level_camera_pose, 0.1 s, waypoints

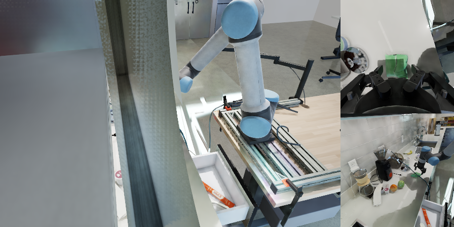R -101 718 1002, -22 97 3, 96 23 -14, 85. Camera 774, 0 58 81, 100 0 0
R475680501478597503596523486085

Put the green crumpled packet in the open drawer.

R473689500478598503596522484085
